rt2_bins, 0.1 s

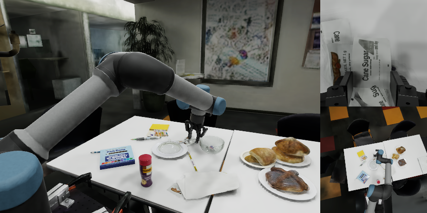R 832 -24 29, 3 16 -99, -10 -98 -16, 38. Camera -107 -450 517, 79 55 -28, 56 -83 -3

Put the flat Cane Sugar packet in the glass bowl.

0 128 128 133 128 128 128 166
